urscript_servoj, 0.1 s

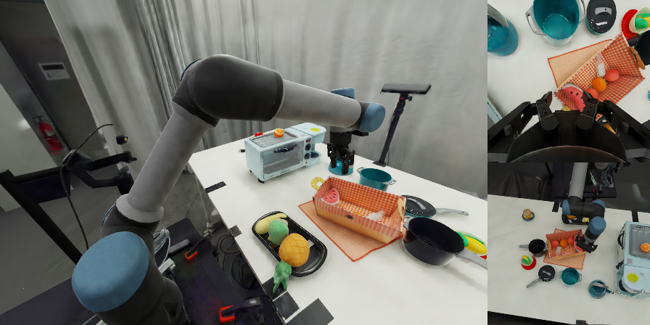R joints -190 -47 65 -106 -99 19, 757 -39 156, -6 -15 -99, -48 -86 16, 65. Camera 105 -327 558, 49 73 -48, 80 -60 -10
servoj([-3.3204, -0.8222, 1.1393, -1.8467, -1.7250, 0.3346])
rq_move(59)

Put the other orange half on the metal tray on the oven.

servoj([-3.4322, -0.8650, 1.3493, -1.9940, -1.8093, 0.2763])
